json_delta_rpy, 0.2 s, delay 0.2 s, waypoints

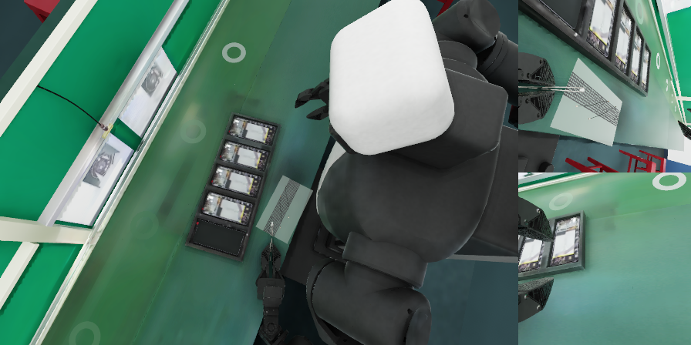R 198 -235 151, 50 14 -85, -87 7 -50, 48. L 129 196 10, 31 -85 -44, -94 -34 0, 5. Camera 165 212 959, 10 -24 -97, -92 -39 0

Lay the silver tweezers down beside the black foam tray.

{"right": {"position": {"x": -0.5, "y": 0.9, "z": -0.4}, "rotation": {"roll": 0.0, "pitch": 0.0, "yaw": -0.1}}, "left": {"position": {"x": -0.1, "y": -0.3, "z": 16.9}, "rotation": {"roll": -0.1, "pitch": 0.3, "yaw": 0.1}, "grip": 0.04}}
